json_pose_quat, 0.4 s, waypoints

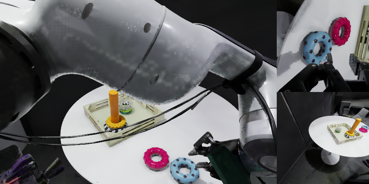R 558 -331 115, 4 70 -71, 2 71 70, 36. Camera 183 -475 548, 61 63 -49, 72 -70 -1
{"arm": {"position": [0.558, -0.331, 0.115], "rotation": [0.014, 0.019, 0.925, 0.379], "gripper": 0.036}}

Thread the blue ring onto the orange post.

{"arm": {"position": [0.560, -0.376, 0.075], "rotation": [0.047, 0.122, 0.915, 0.381]}}
